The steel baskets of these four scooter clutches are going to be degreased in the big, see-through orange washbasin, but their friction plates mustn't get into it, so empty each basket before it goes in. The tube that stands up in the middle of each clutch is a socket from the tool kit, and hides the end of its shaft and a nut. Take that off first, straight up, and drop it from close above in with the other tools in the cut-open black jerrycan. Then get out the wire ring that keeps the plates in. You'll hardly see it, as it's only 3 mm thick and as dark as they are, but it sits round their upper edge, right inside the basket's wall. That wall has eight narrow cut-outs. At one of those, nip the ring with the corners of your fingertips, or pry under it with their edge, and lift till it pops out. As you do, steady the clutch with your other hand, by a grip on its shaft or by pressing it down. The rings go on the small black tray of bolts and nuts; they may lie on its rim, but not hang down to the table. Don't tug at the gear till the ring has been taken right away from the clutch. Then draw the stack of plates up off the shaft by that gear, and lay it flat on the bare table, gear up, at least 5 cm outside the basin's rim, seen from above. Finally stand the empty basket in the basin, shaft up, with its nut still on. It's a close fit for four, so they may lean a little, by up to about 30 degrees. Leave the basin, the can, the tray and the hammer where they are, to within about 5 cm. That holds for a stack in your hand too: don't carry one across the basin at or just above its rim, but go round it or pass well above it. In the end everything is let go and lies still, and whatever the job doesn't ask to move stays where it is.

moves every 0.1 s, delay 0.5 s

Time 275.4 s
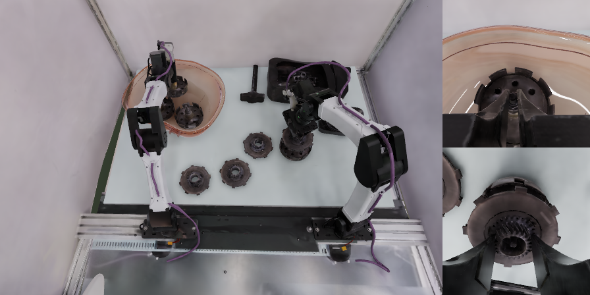C563 R563720373489596526592501538044 L431715459502549587600500498009

R500468498506500502490 L496513503509499495492
R500468499506500502490 L496514502507499495492
R499468501507500503490 L495515501505499495491
R499468501507499503490 L495516499503499495491
R499470501507499503490 L495516499502499495491
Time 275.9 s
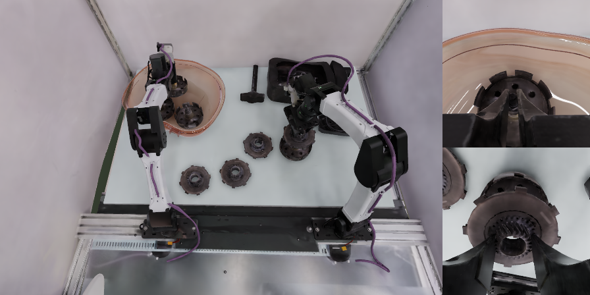C563 R563715373489596524592501538044 L431714459502543590600500497009

R500473501506500502490 L495517499500498495491
R500481500505500502490 L494516500499498495491
R500491500 L494517500498498495491
L494517499497498495491
R500506501 L494517499497498495491
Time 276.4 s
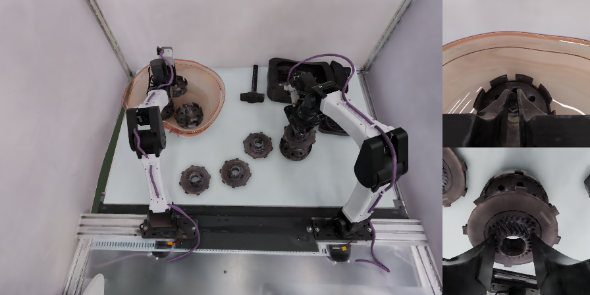C563 R563713373489596524592501538044 L431714459503534594600501497009

R500507501 L494516499497498495491
R500506501 L495516499497498496491
R500506501 L496516499497498497491
R500506501 L496516499497498498491
R500506501 L497516499497499499491
